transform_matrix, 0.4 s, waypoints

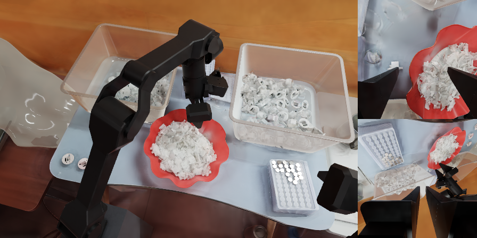R 196 -143 241, 52 46 -72, -15 88 45, 10. L 365 120 69, -25 -18 -95, -91 -29 29, 85. Camera 27 82 636, 48 13 -87, 26 -97 -1
right matrix: -0.841 -0.150 0.519 0.196 0.125 0.881 0.457 -0.143 -0.526 0.450 -0.722 0.241; gripper: 0.010
left matrix: 0.331 -0.910 -0.249 0.365 -0.939 -0.293 -0.178 0.120 0.089 0.293 -0.952 0.069; gripper: 0.085

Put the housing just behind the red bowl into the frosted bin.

right matrix: -0.842 -0.150 0.519 0.196 0.125 0.880 0.457 -0.142 -0.525 0.450 -0.722 0.240; gripper: 0.011
left matrix: 0.350 -0.895 -0.277 0.360 -0.933 -0.306 -0.188 0.124 0.083 0.324 -0.942 0.057; gripper: 0.086
